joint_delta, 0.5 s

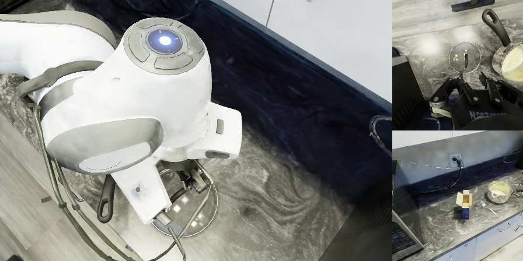R joints -8 38 -17 -85 12 122 -16, 667 -256 172, 0 0 -100, 21 98 0, 50. Camera 534 -402 722, 36 29 -89, 65 -76 1

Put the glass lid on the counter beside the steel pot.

R504495498492499502504501
